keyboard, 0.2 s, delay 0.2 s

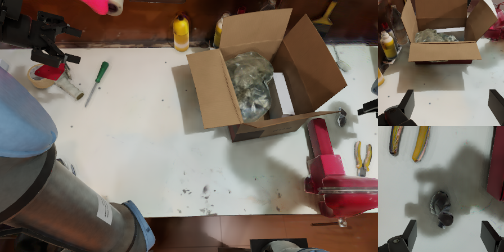R 671 773 431, -20 96 19, -98 -20 2, 75. L -275 488 466, 84 53 14, 16 0 -99, 87. Camera 908, 1 90 44, 100 -2 0

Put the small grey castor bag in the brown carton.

R> f5 w2 x1
